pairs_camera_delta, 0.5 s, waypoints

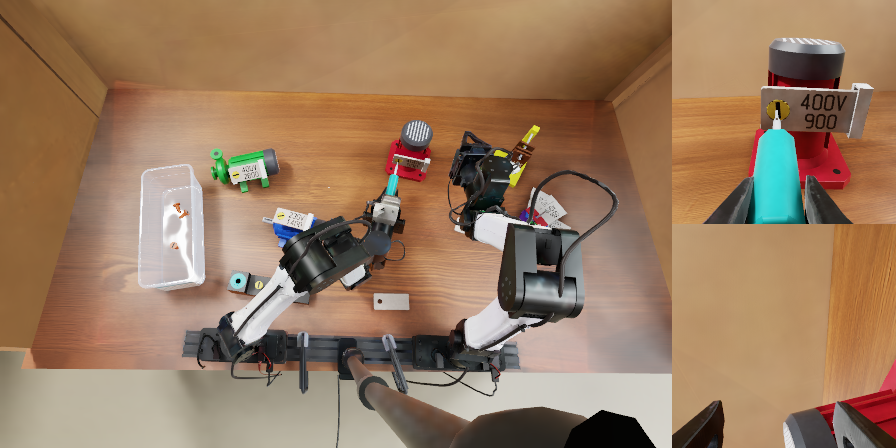R 312 -195 891, -1 -82 58, -5 58 81, 53. L 138 -78 925, 26 -90 34, 96 21 -17, 22. Camera 930, -1 -36 -93

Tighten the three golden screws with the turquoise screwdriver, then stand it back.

R: position x=+0 y=+0 z=+0 grip=+1 | L: position x=-137 y=+76 z=-104 rotation rx=-18.5 ry=-14.3 rz=+23.0 grip=-22
